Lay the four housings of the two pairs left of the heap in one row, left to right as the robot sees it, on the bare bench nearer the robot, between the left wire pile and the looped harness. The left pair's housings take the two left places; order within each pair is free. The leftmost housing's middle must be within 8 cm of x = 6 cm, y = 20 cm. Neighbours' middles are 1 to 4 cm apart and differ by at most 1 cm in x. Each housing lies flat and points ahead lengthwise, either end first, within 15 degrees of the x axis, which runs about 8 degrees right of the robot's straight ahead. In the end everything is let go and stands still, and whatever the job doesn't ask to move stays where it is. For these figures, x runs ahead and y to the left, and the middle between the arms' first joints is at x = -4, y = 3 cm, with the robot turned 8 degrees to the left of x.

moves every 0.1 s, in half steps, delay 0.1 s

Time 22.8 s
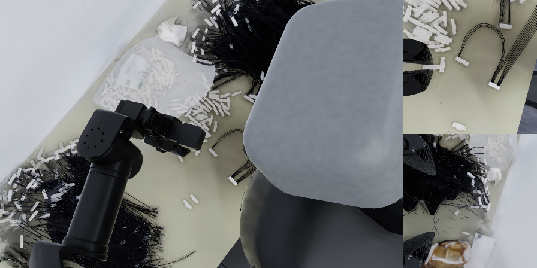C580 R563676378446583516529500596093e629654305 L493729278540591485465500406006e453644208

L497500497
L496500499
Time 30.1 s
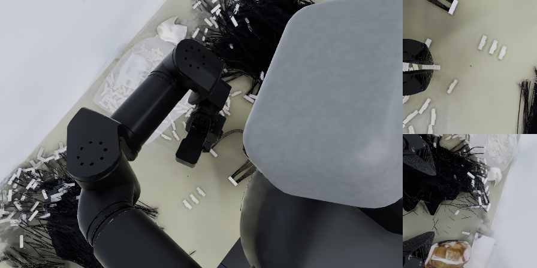C580 R563676378446583516529500596093e629654305 L499729277488595472408500539006e464631253

L505494459499444501494
L512498443499426501494
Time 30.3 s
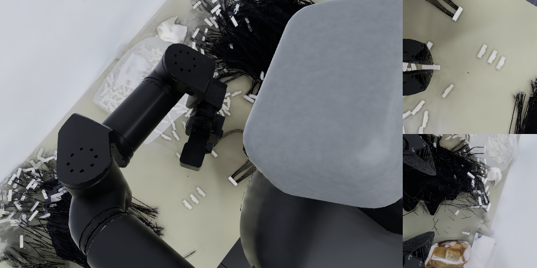C580 R563676378446583516529500596093e629654305 L500727275494595470402500519006e459630247

L513502430499418499494
L521500430500416497494e452538349
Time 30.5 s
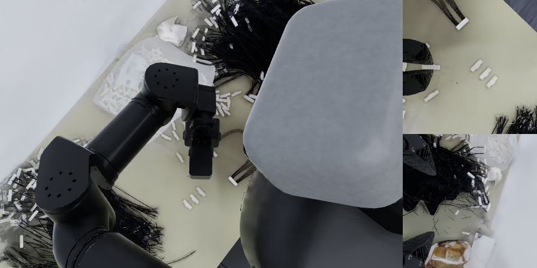C580 R563676378446583516529500596093e629654305 L501728268502595470401499489006e453632235

L523502431500416497494e470540341
L529504434498416496494
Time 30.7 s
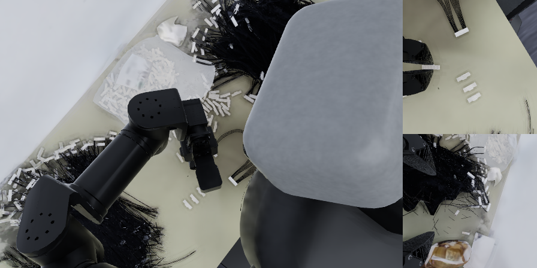C580 R563676378446583516529500596093e629654305 L502728264509595471406498467006e449634224

L521512448500436497494
L517518464500456497494
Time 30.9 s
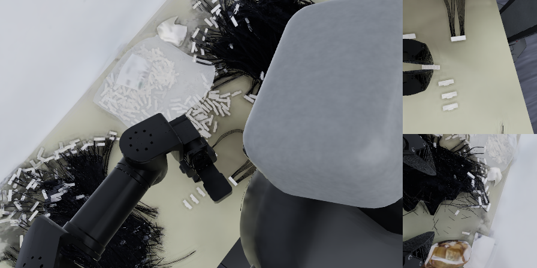C580 R563676378446583516529500596093e629654305 L504729258516595474418498442006e448637210

L513518482500478497494
L508518494501494499494
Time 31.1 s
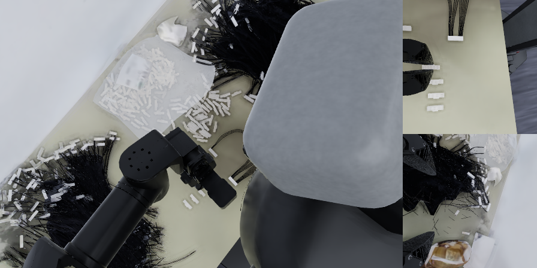C580 R563676378446583516529500596093e629654305 L505731254520595476426498432006e448638204

L506514503
L504512501
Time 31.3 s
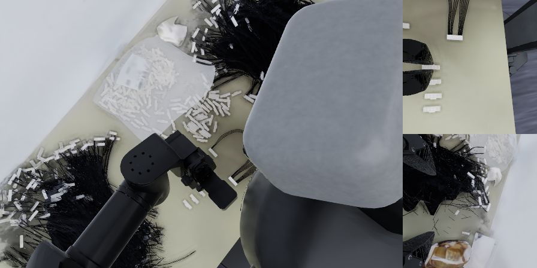C580 R563676378446583516529500596093e629654305 L505732254520595477427499431006e449638203

L506506503
L506502503
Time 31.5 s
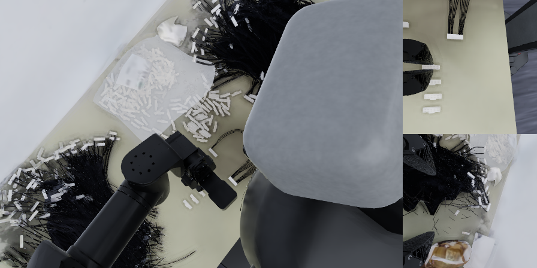C580 R563676378446583516529500596093e629654305 L505733254520595477427499431006e449639203

L507502501
L507502501
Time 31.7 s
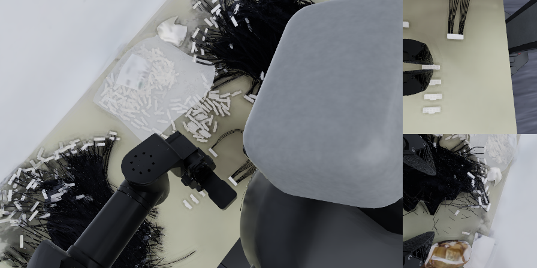C580 R563676378446583516529500596093e629654305 L505733254520595477427499431006e449639203

L504502501
hold
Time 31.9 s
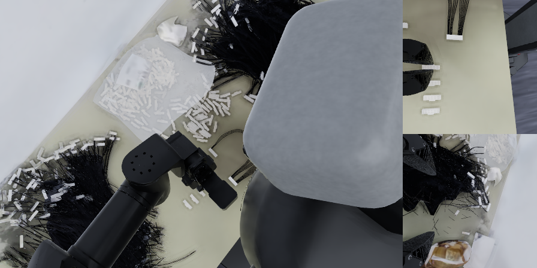C580 R563676378446583516529500596093e629654305 L505733254520595477427499431006e449639203

L500500500500500497514
L500500500499500499510
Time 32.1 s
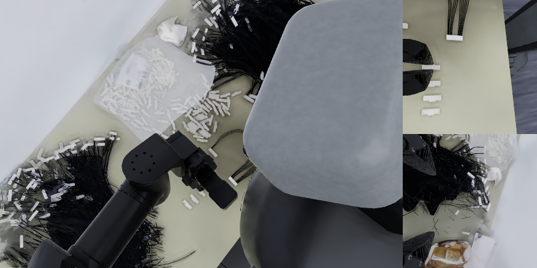C580 R563676378446583516529500596093e629654305 L506734254521595477427500431006e449639203

L497488500500498500508
L499476501
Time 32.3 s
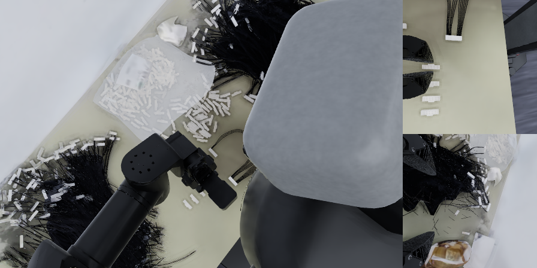C580 R563676378446583516529500596093e629654305 L506733254522595477427500431014e449639203

L492452506500500500540
L483434512499500501540
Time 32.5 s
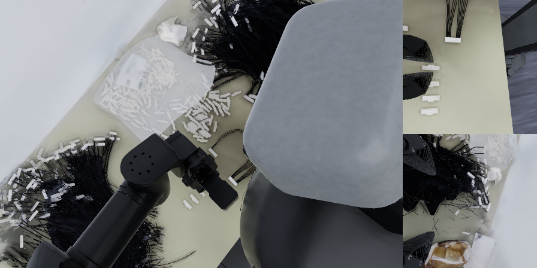C580 R563676378446583516529500596093e629654305 L506730254522595477428500431018e448638202

L473422527501500501540
L467416532501500501540
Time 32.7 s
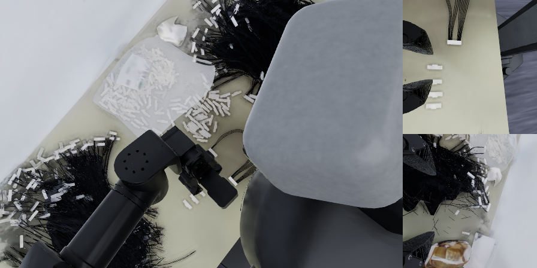C580 R563676378446583516529500596093e629654305 L505723255522595476428500431047e447636202

L464430533503500503539
L470446529503500503529
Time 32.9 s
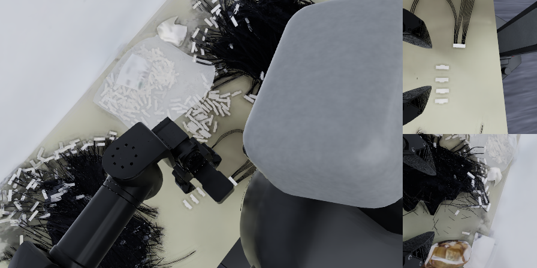C580 R563676378446583516529500596093e629654305 L501714259522595477428500431076e445632203

L482472513500500500515
L490488507500502500505
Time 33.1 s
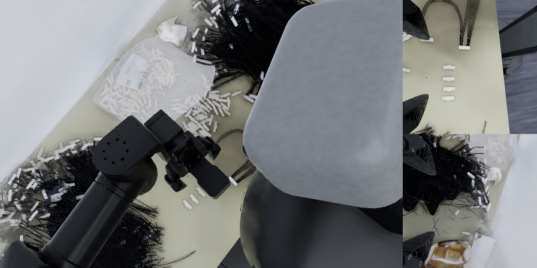C580 R563676378446583516529500596093e629654305 L500711261522595478428500431091e444631204

L494498500
L497498500
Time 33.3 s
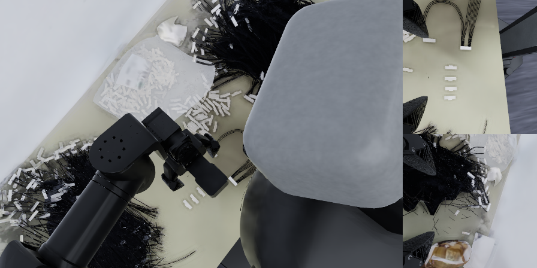C580 R563676378446583516529500596093e629654305 L499711261521595477427500431092e444630204

hold
hold
